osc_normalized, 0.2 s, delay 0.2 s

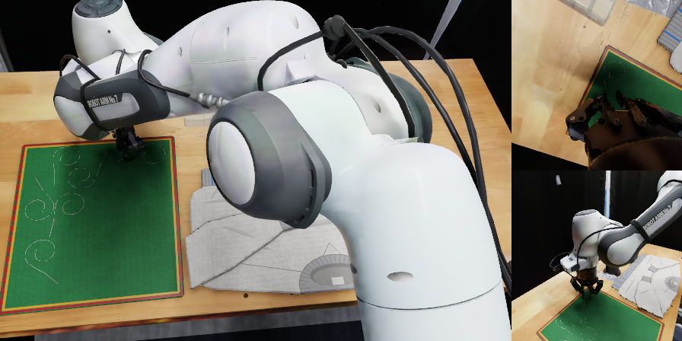R 621 369 36, 0 1 -100, -87 -50 -1, 24. Camera -8 214 856, 57 -10 -81, -6 -100 8

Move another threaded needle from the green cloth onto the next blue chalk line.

[0.001, 0.012, -0.033, -0.005, 0.004, 0.020, 0.43]
